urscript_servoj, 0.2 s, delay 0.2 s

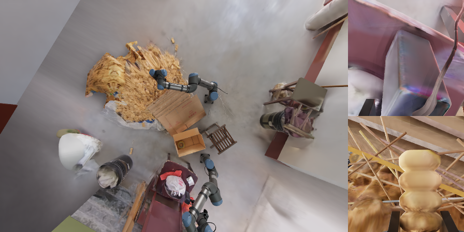R joints -89 -143 -18 -135 102 201, 693 -541 281, -43 20 -88, 41 91 0, 32. L joints 120 -71 26 -242 97 29, 297 761 577, 30 4 -95, 2 100 5, 72. Camera 536 -86 1701, 0 -4 -100, -100 -8 0
servoj([-1.5533, -2.5002, -0.3184, -2.3487, 1.7781, 3.5167]) # right
rq_move(161) # right
servoj([2.0892, -1.2332, 0.4600, -4.2188, 1.6846, 0.5087]) # left
rq_move(45) # left

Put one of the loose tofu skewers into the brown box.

servoj([-1.2552, -2.2962, -0.6114, -2.2654, 1.7985, 3.5453]) # right
rq_move(160) # right
